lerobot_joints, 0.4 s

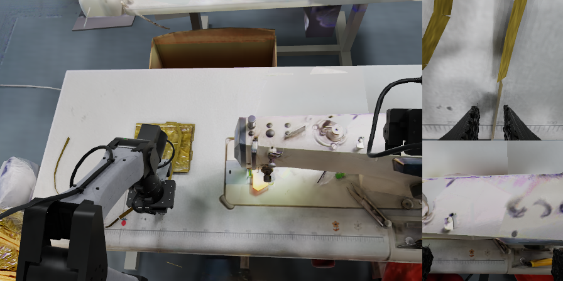R joints -14 77 99 -85 -6 -11, 272 -278 314, 45 -1 -89, -3 -100 -1, 94. L joints -6 93 50 -57 1 -7, 208 206 28, -17 0 -98, 0 -100 0, 21. Camera 0 -6 864, 42 10 -90, 5 -99 -9
{"right_j1.pos": -13.7, "right_j2.pos": 77.5, "right_j3.pos": 99.1, "right_j4.pos": -85.1, "right_j5.pos": -5.5, "right_j6.pos": -11.1, "right_grip.pos": 100, "left_j1.pos": -6.0, "left_j2.pos": 92.5, "left_j3.pos": 49.7, "left_j4.pos": -56.8, "left_j5.pos": 0.6, "left_j6.pos": -6.7, "left_grip.pos": 23}

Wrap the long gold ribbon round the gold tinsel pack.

{"right_j1.pos": -13.7, "right_j2.pos": 77.5, "right_j3.pos": 99.1, "right_j4.pos": -85.1, "right_j5.pos": -5.5, "right_j6.pos": -11.1, "right_grip.pos": 100, "left_j1.pos": -1.1, "left_j2.pos": 86.7, "left_j3.pos": 57.9, "left_j4.pos": -70.3, "left_j5.pos": 0.7, "left_j6.pos": -7.0, "left_grip.pos": 24}
